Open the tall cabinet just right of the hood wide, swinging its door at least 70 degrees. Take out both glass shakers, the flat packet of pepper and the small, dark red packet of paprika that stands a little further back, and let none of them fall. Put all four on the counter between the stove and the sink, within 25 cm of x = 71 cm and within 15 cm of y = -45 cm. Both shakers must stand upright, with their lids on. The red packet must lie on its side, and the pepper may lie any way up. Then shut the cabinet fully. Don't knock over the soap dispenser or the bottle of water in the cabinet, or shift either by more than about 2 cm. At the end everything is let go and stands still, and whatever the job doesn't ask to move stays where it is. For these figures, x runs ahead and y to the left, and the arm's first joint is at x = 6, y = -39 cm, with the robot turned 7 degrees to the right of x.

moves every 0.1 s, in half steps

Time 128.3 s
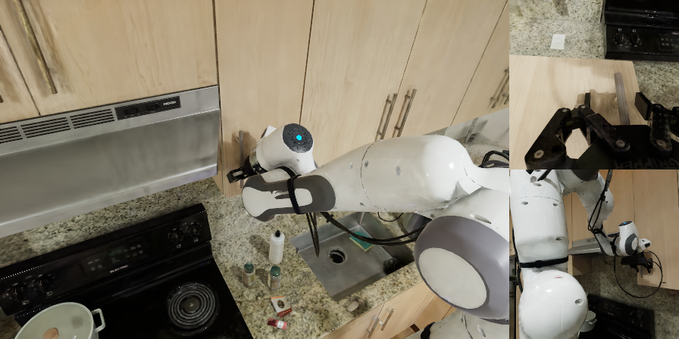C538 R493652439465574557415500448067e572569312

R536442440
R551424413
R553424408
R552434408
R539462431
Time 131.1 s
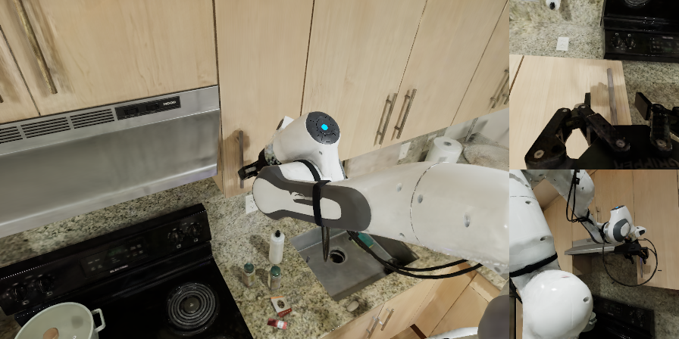C538 R502638425465574557415501447067e579569289

done
